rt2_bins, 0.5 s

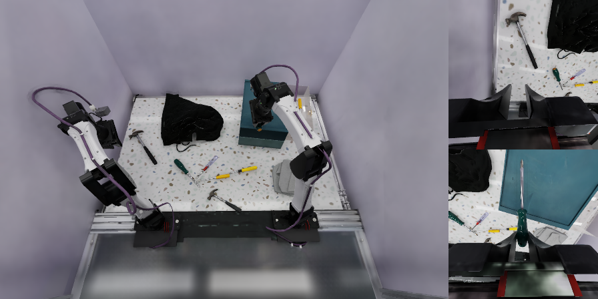R 374 -142 227, 38 7 -92, 16 -99 -1, 26. L 287 475 203, 42 -2 -91, 19 -98 11, 30. Camera -173 12 964, 49 0 -87, -1 -100 0

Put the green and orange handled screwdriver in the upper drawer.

0 152 87 126 129 123 112 255 128 128 128 128 128 128 167
